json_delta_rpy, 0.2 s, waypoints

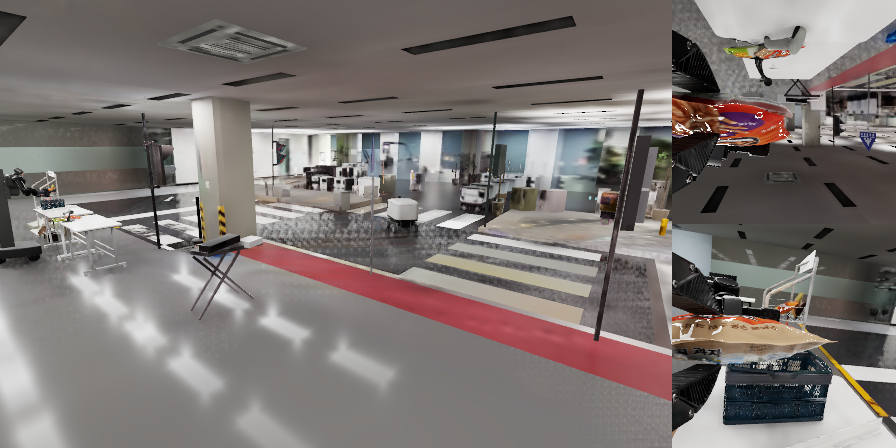R 377 -37 325, 26 94 -22, 10 -26 -96, 46. L 391 82 302, 14 -99 0, 0 0 100, 38. Camera -1186 -7449 1100, 77 60 -22, 62 -79 0

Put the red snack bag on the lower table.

{"right": {"position": {"x": -0.9, "y": -0.4, "z": -0.6}, "rotation": {"roll": 0.1, "pitch": 0.2, "yaw": 0.0}, "grip": 0.39}, "left": {"position": {"x": -0.8, "y": -0.3, "z": 0.0}, "rotation": {"roll": -0.1, "pitch": 0.3, "yaw": 0.0}, "grip": 0.37}}
